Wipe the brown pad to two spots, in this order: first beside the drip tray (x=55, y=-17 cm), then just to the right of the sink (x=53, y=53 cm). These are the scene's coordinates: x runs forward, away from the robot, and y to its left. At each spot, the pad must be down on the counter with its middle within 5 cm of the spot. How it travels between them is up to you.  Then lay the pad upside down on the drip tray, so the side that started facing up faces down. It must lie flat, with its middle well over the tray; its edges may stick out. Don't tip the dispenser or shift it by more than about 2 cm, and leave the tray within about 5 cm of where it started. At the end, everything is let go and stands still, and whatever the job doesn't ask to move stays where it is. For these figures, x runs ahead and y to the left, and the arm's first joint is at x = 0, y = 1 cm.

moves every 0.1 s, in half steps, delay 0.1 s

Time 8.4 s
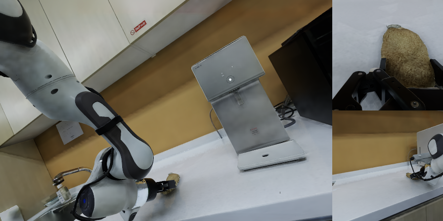C498 R475565405541548577588499453066e441430306

R617492420497528503490
R614492417498528504490
R611492417498530504490
R598492424500528506490
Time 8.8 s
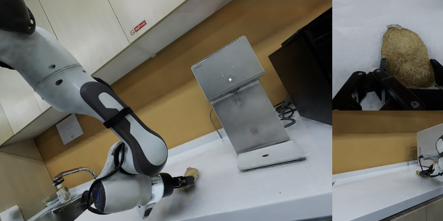C498 R495565395553548570580498440066e444430304

R587492432500524506490
R565496444503520506490
R551498455503516506490
R532504467503512506490
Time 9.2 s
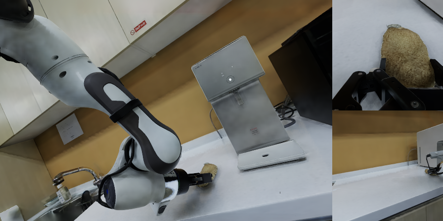C498 R509565386561548563573497431066e447430302

R519508477503508506490
R506508483503506506490
R499508484503502506490
R495508483503502506490
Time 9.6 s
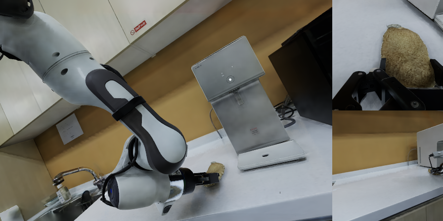C498 R512565384563549561571497429066e448430302

R492506480
R488504481
R484502480
R474496484501498504490
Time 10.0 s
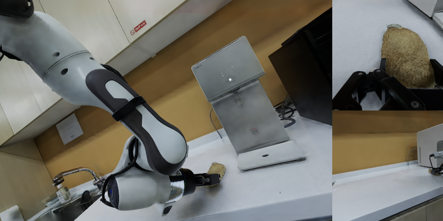C498 R512566383563549561570498429066e448430302

R465490489500496506490
R439486500500492506490
R413486510498486507490
R379488523498480507490
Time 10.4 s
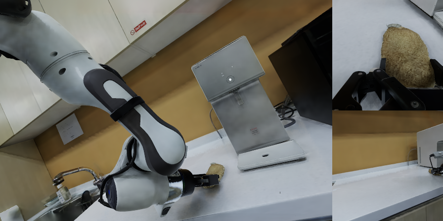C498 R509565383561549562572498430066e446429301

R356490531498476507490
R345492536498474504490
R343492535497472503490
R346492535499472501490
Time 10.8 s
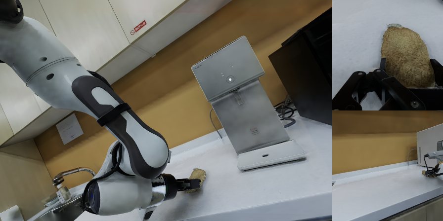C498 R489565390552551568580500439066e442428301

R349492532499472501490
R352492532500474500490
R353490534500474500490
R355490535500474500490
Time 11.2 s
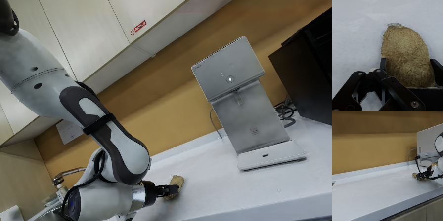C498 R468565397542552574587500451066e437427301

R356490537500472500490
R359490540501472499490
R362490543501474499490
R363492547501474499490
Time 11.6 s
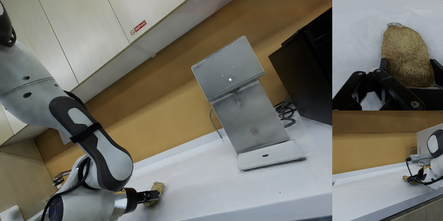C498 R447564403531552579593500463066e433427303

R363496550501474499490
R363500553500474500490e492514532
R363504553499474499490e495518538
R364506554497476500490
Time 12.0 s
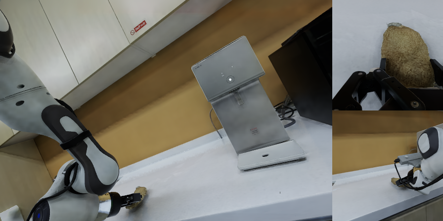C498 R426563410520551584597500476066e430429305

R367508554499476501490
R365508555499476501490
R361510554499474501490
R358510554496474501490
